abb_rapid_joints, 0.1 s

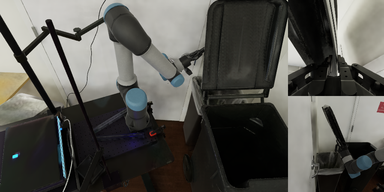R joints -178 -91 144 -81 94 -36, 490 131 343, 88 -5 47, 31 82 -49, 12. Camera -208 -623 1014, 25 61 -75, 93 -38 0
MoveAbsJ [-178.3,-91.3,143.6,-80.6,94.2,-36.2], vmax, fine, tool0;
g_MoveTo 12.0;

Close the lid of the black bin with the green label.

MoveAbsJ [-179.8,-93.4,144.2,-79.8,94.2,-33.0], vmax, fine, tool0;
g_MoveTo 11.8;
